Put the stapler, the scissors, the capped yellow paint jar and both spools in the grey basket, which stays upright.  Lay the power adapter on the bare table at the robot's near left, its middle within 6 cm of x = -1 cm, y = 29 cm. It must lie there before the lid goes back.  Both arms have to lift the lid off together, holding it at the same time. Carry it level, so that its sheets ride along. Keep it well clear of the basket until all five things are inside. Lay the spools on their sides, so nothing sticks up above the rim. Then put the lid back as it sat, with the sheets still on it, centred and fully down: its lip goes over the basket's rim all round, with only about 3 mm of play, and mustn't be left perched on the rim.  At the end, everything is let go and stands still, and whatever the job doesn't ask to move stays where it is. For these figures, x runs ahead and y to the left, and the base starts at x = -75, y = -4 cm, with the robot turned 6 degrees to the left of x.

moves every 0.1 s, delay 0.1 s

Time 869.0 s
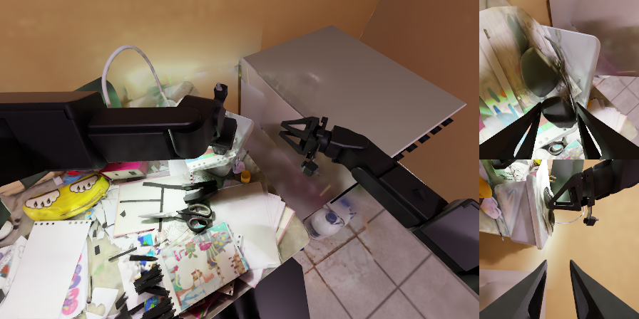C560 R529604331409505542495400502035e615589248 L488612327508594534597500476053e416555297

L498502500
L498502500
L499501499
L498502499
L498502500
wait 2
L499492499
L499484499
L498471498
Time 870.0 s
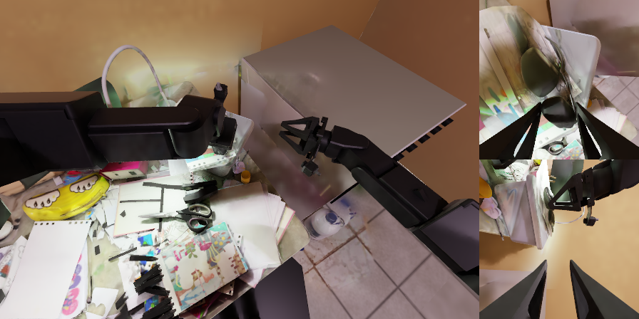C560 R529604331409505542495400502035e615589248 L488612326508594533597500477052e416554297

L499462497502502500490
L495462493504505498490
L489471487504506498490
L473481474503504499490
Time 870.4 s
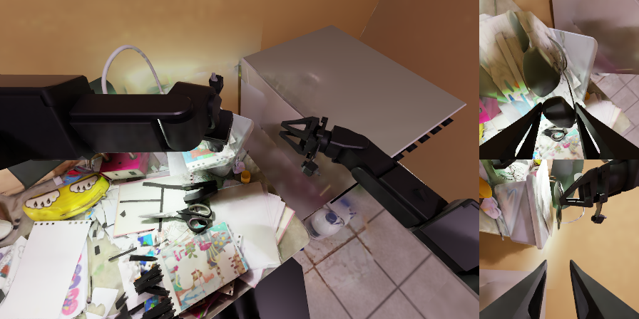C560 R529604331409505542495400502035e616589248 L484604323507595532597500476051e411548296

L464482467504503498490
L453483464504500498490
L446486462503497498490
L444491464503496497490
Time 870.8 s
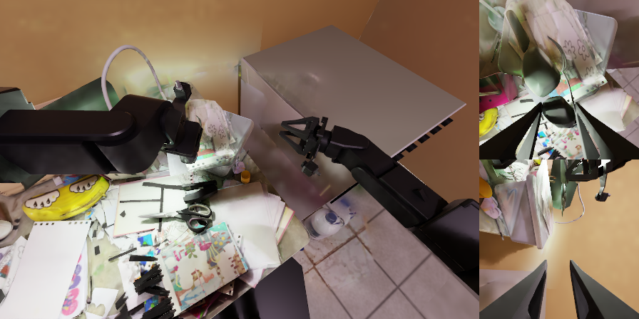C560 R529604331409505542495400502035e615589248 L467602313506594534598501479051e397545285

L444492468504495497490e445495431
L446497469504494498490
L451500468504495498490
L458503464502498498490
